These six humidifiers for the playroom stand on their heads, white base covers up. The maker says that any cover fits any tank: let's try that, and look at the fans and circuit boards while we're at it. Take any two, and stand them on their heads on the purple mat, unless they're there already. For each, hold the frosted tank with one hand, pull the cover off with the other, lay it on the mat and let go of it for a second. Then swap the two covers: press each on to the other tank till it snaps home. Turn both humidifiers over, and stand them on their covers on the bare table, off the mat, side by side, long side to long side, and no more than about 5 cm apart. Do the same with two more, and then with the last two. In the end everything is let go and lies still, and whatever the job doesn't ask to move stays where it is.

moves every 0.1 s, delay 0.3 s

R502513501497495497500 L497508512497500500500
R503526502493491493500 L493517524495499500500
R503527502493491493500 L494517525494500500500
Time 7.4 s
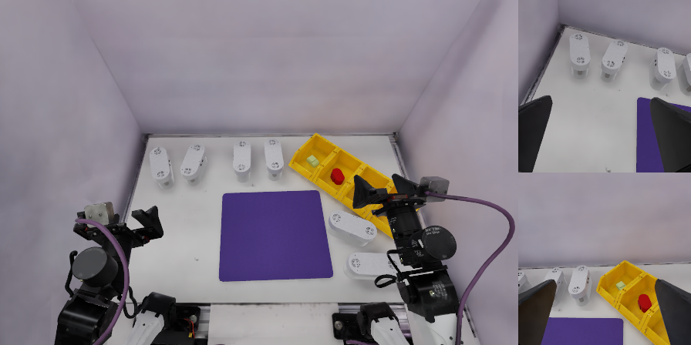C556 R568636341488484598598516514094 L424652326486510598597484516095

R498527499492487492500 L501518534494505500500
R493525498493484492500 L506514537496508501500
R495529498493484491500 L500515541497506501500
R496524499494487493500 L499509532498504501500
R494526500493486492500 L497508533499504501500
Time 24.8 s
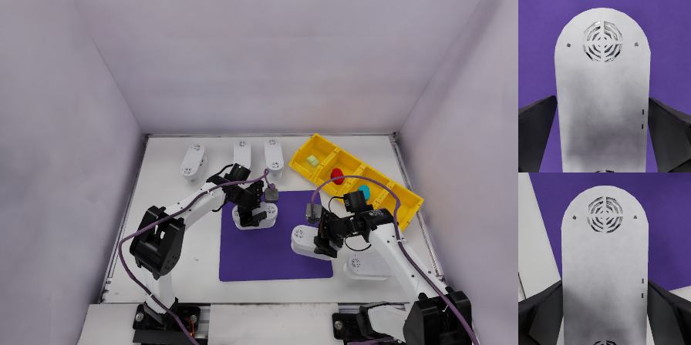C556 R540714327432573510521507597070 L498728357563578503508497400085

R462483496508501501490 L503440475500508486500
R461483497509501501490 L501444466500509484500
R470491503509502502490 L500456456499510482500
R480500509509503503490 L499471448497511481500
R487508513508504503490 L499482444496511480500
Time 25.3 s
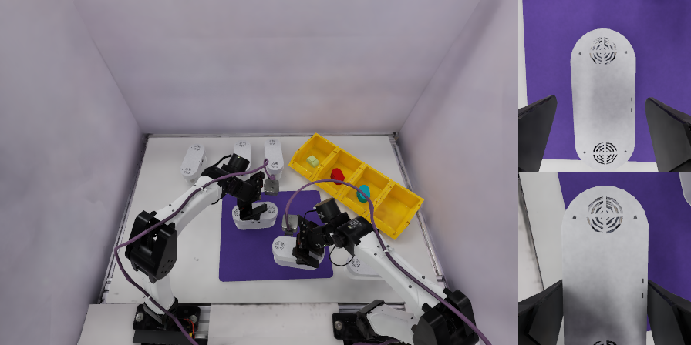C556 R525714318434575503514508599070 L499712356568573504507500400085

R492504516508504502490 L504482462499509482500
R492500517509503503490 L507482466500509480500
R492496518510503504490 L509484466501509478500
R493498517510503504490 L506491456500510477500
R494499516509502503490 L506499458500510476500
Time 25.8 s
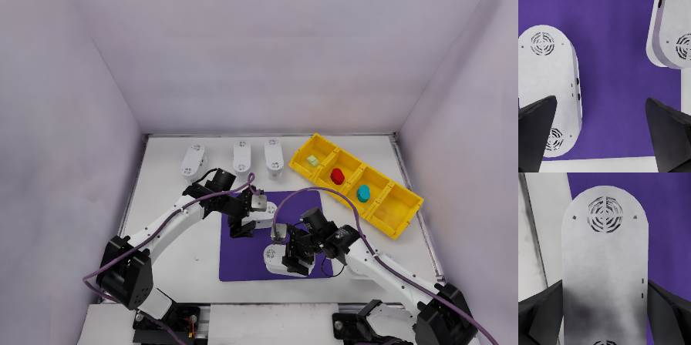C556 R521720315435576503514509599070 L496710340576565498501496400085

R493497517509502503490 L509500468502510476500
R493495517509502503490 L511503477502510477500
R494493516509502503490 L512499485503509479500
R494492516509501503490 L511495491504509481500
R494491515509501503490 L511492496504508482500
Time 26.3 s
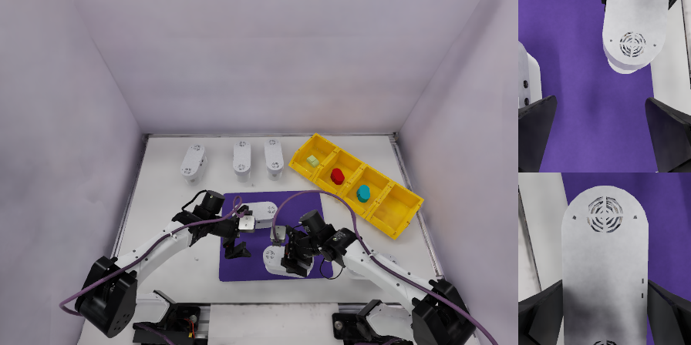C556 R521724316434575504515508599070 L494718325586550493496493400085

R494491515509501503490 L510491498504508484500
R495491515509501503490 L508494498502507486500
R495491515509501503490 L507496497501507488500
R494491515509501503490 L506497496501507490500
R495492515509501503490 L505496496501507490500
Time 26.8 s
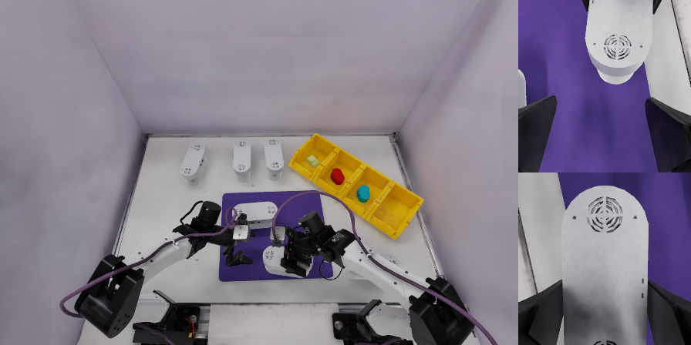C556 R520726316434575504515508599070 L496722323591540492492496400085

R495493515509501503490 L505497495501507491500
R495493515509501503490 L504496495500507491500
R495493515509501503490 L504494495500507492500
R494493515509501503490 L504492496500506493500
R494493515509501503490 L503490496500506494500
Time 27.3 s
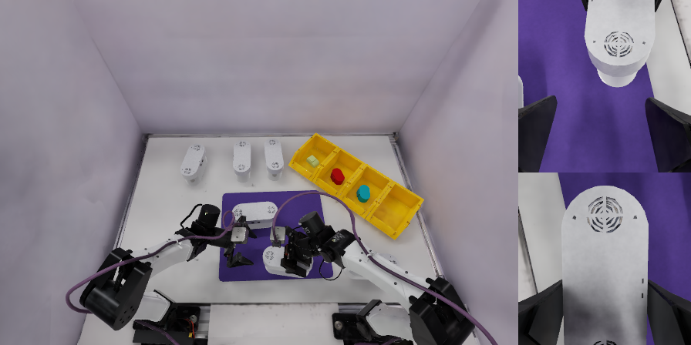C556 R520726316434575504515508599070 L496725323593534491491498400085

R495493515509501503490 L503491495499506495500
R495493516509501503490 L502492494499506495500
R494493515508501503490 L502492495499506495500
R494493515508501503490 L502493496499505496500
R494493516508501503490 L502494497500504497500
